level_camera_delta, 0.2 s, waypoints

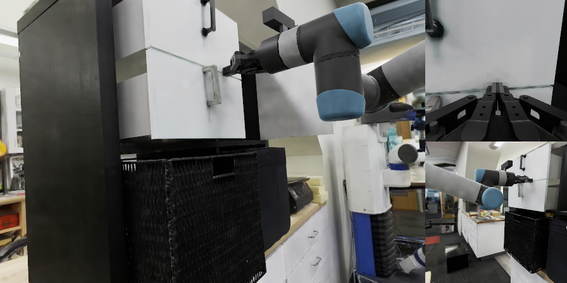R 58 -196 631, -71 0 70, 70 1 71, 1. Camera 370, 0 -4 100, 100 7 0

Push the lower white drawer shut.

R453500533500500500499
